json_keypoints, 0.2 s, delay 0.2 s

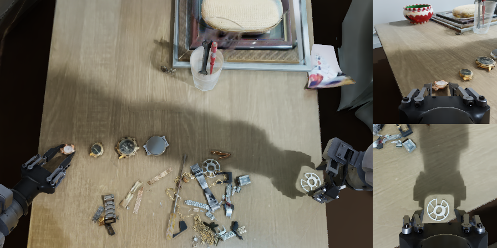R 370 -359 14, 13 22 -97, 87 -49 1, 64. L 485 218 11, 72 -51 -47, -57 -82 0, 34. Camera 151 -45 1163, 31 -2 -95, -7 -100 0
{"right": {"points": [354.2, -384.9, 130.5, 333.3, -338.2, 14.1, 406.2, -379.2, 14.7]}, "left": {"points": [398.7, 279.2, 67.4, 469.9, 196.1, 11.2, 501.0, 240.4, 11.2]}}

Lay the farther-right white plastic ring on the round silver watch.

{"right": {"points": [354.9, -384.5, 129.6, 344.2, -342.8, 13.6, 397.0, -372.4, 13.9]}, "left": {"points": [397.8, 279.8, 66.5, 465.4, 191.9, 10.3, 503.3, 245.3, 10.3]}}
